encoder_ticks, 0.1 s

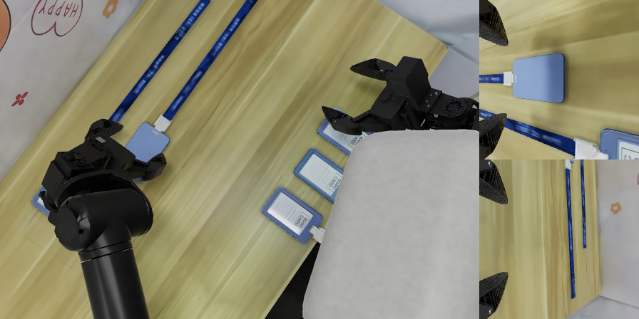R joints 69 -23 -7 -140 -25 12 -12, 224 -283 91, 78 1 -63, -1 -100 -3, 92. L joints -35 18 -45 -81 160 -35 68, 470 9 42, 1 -50 -87, 100 1 1, 91. Camera 204 52 1020, 9 -12 -99, -81 -59 0
2828,1783,1971,460,1760,2186,1910,92,1648,2258,1530,1129,3869,1652,2819,91

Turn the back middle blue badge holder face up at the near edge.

2828,1783,1971,460,1760,2186,1910,92,1659,2243,1531,1192,3874,1694,2785,82
